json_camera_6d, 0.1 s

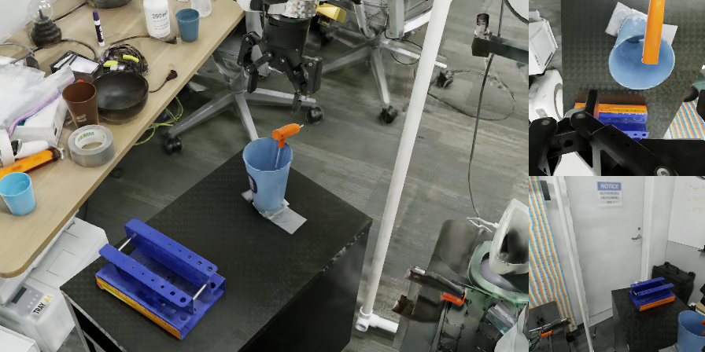R 15 -129 1149, -15 81 57, 84 41 -36, 88. Camera 985, 0 -69 -73
{"arm": {"position": [0.015, -0.129, 1.149], "rotation": [0.525, -0.424, 0.738, 0.838, 0.410, -0.361], "gripper": 0.088}}

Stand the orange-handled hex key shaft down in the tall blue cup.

{"arm": {"position": [0.024, -0.129, 1.146], "rotation": [0.547, -0.426, 0.721, 0.829, 0.397, -0.395], "gripper": 0.088}}
